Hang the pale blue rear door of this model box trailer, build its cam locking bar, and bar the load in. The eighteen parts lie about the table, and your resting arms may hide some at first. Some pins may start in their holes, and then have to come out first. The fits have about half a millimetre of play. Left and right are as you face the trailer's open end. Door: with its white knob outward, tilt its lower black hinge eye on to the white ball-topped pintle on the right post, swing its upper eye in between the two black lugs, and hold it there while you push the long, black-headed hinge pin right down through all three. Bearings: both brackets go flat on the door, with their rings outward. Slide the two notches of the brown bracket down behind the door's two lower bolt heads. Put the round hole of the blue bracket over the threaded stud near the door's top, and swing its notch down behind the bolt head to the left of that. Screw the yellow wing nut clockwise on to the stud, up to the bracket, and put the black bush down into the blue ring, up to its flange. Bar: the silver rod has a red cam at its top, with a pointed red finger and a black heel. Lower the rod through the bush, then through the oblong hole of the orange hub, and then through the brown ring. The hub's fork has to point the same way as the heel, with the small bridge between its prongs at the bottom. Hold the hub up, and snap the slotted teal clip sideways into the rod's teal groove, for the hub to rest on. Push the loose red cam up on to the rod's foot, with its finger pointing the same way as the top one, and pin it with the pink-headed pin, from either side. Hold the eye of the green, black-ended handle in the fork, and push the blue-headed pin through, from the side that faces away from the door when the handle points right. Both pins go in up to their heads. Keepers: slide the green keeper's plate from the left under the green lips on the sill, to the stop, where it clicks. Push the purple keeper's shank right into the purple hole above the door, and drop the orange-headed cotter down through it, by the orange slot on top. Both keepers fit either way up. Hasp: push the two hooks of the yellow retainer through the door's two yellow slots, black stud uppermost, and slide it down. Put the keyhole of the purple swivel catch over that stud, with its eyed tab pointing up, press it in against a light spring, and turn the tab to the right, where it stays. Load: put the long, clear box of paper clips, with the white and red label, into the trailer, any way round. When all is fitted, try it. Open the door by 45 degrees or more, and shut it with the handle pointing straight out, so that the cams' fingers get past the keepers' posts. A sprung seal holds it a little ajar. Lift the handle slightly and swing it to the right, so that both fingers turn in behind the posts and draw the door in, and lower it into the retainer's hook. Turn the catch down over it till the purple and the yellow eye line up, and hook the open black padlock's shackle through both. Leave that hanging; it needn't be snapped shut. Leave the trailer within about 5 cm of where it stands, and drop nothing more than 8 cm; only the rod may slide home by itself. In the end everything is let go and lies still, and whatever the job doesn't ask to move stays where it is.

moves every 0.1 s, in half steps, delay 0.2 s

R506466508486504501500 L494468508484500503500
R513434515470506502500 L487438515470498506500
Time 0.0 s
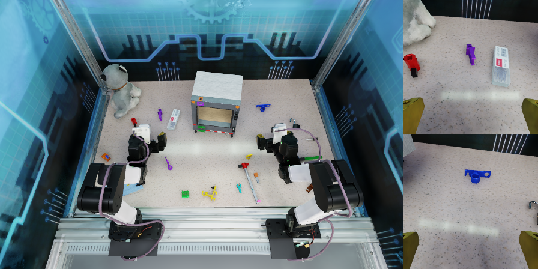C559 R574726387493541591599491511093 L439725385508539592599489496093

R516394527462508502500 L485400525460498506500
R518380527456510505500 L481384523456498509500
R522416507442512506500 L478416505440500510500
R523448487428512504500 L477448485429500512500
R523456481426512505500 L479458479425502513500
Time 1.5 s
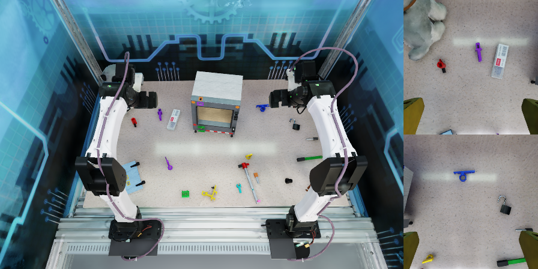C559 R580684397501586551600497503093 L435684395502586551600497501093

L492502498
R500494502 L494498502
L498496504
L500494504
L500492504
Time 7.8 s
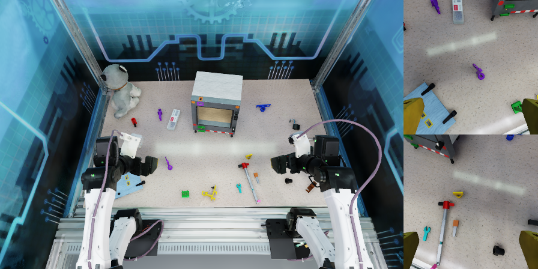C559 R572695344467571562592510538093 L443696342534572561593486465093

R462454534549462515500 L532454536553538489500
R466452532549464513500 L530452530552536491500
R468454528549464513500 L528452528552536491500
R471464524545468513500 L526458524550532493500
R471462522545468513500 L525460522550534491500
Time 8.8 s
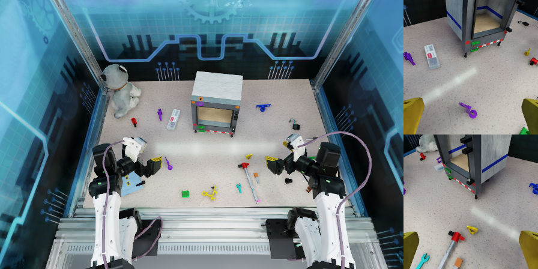C559 R564695350439540568576506565093 L450696349562540568576490436093

R490468507520488503500 L506466508524512503500
R492474506516490503500 L504470506520510501500
R492476504516490503500 L504474506518510501500
R494480504512492501500 L502478504516508501500
R496486502510494501500 L502484504512506501500
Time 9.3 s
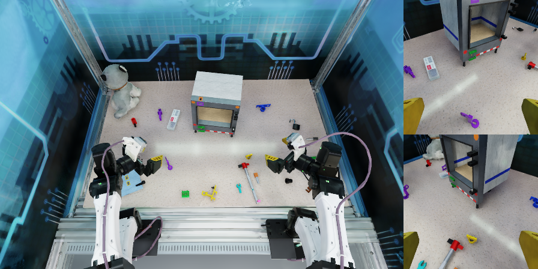C559 R563692351436534569573502568093 L451693350564535568574495433093

R498492500506496500500 L502492502506502502500
hold
hold
hold
hold
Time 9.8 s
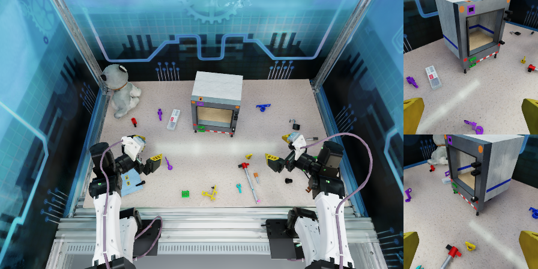C559 R562690351434530568571498570093 L451691350566531569572500431093

hold
L498504500
L498504500
L498504500
L498504500
L498504500
L509516491491504513460
L523526483486510527460
L533532476480514537461
L530526474481514545481
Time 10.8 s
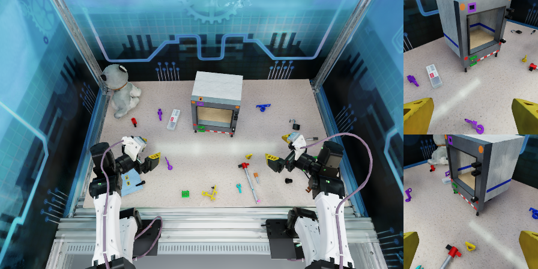C559 R562690351433530568571498570093 L452692350565534568572500431064

L524530474479512549490
L518534473477510551500
L516538473477510551500
L513538475477508551500
L513536475479508551500
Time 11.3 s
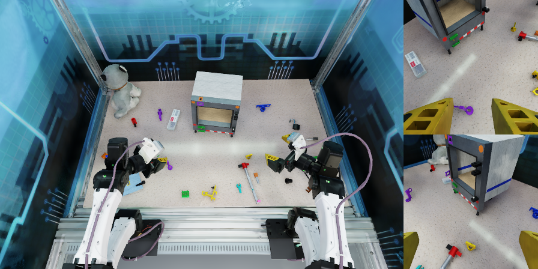C559 R562690351433531568571498570093 L461698345561558553561508421036

L511532477479508551500
L511528477481506551500
L509526477481506551500
L509526477481504551500
L509522477481502549500
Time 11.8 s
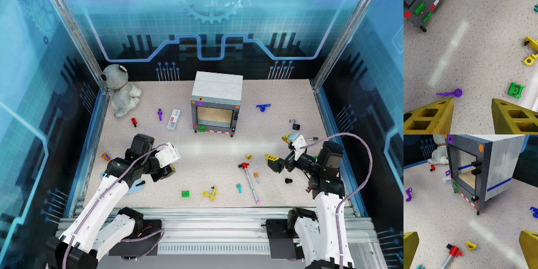C559 R562690351433531568571499570093 L467706339545581536546514412036

L509522477481502549500
L509522477481502549500
L507524476481502551500
L506522474481504551500
L506522474481504551500
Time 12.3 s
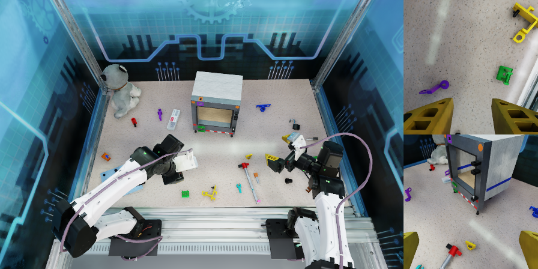C559 R563690351434531568571499570093 L474713334519596520530514406036

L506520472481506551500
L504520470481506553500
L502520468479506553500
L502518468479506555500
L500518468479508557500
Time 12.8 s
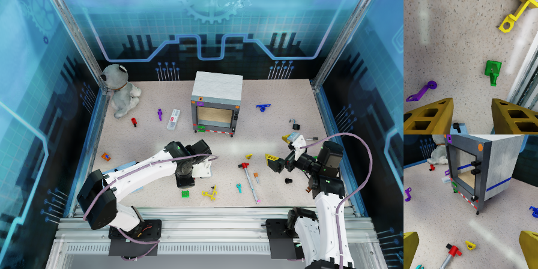C559 R563690351434531568571499570093 L481719329493599508518509402036

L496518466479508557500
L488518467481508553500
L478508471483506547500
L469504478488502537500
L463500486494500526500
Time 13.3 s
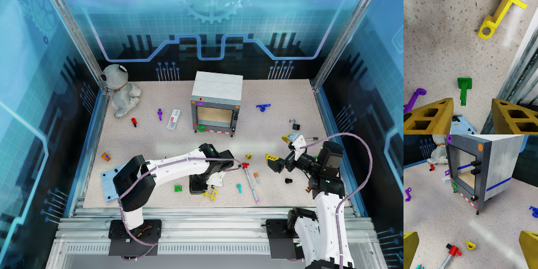C559 R563690351434531568571499570093 L487726326470595500509502400036

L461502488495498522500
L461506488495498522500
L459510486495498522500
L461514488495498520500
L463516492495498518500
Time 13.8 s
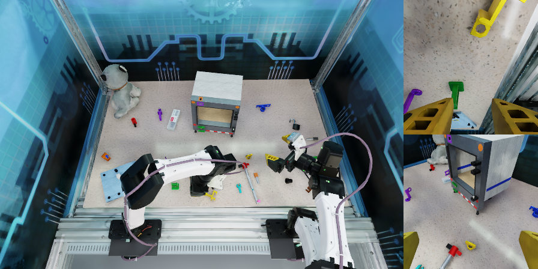C559 R563690351434531568571499570093 L485728324464593498508500400036

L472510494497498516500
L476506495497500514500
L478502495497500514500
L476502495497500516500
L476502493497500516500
